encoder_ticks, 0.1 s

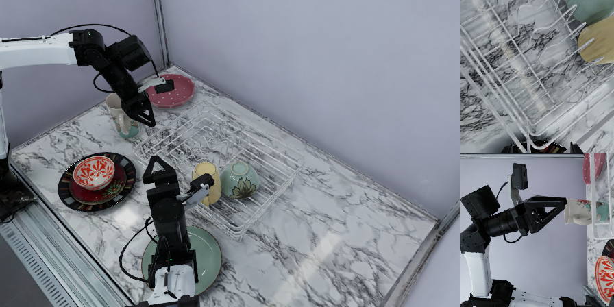R joints 51 80 29 51 -9 90, 238 -61 241, 49 87 2, 1 2 -100, 93. L joints -31 108 103 -62 13 -7, 365 143 197, 23 -39 -89, -47 -85 25, 41. Camera -30 -529 865, 50 46 -73, 68 -73 0
2624,2954,2383,2629,1942,3074,93,1700,3282,3222,1347,2199,1970,41

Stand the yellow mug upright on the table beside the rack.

2624,2954,2383,2629,1942,3074,93,1667,3327,3241,1430,2251,2116,42
